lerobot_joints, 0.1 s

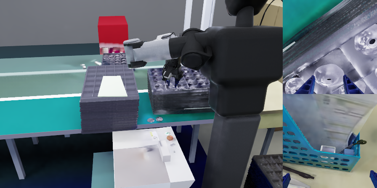R joints 1 -49 -14 -126 -50 61 -86, 444 -334 235, 79 19 -58, 26 -97 4, 103. L joints -40 72 -36 -136 70 88 -120, 288 216 178, 9 -3 -100, 61 79 4, 39. Camera -939 559 813, 87 -11 -48, -13 -99 0
{"right_j1.pos": 0.7, "right_j2.pos": -49.1, "right_j3.pos": -13.6, "right_j4.pos": -126.1, "right_j5.pos": -50.1, "right_j6.pos": 60.7, "right_j7.pos": -86.1, "right_grip.pos": 100, "left_j1.pos": -39.8, "left_j2.pos": 72.5, "left_j3.pos": -36.0, "left_j4.pos": -135.5, "left_j5.pos": 70.1, "left_j6.pos": 88.2, "left_j7.pos": -119.9, "left_grip.pos": 38}

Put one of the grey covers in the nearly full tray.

{"right_j1.pos": 0.7, "right_j2.pos": -49.1, "right_j3.pos": -13.6, "right_j4.pos": -126.1, "right_j5.pos": -50.1, "right_j6.pos": 60.7, "right_j7.pos": -86.1, "right_grip.pos": 100, "left_j1.pos": -39.4, "left_j2.pos": 72.0, "left_j3.pos": -36.6, "left_j4.pos": -135.1, "left_j5.pos": 69.1, "left_j6.pos": 87.8, "left_j7.pos": -119.6, "left_grip.pos": 24}
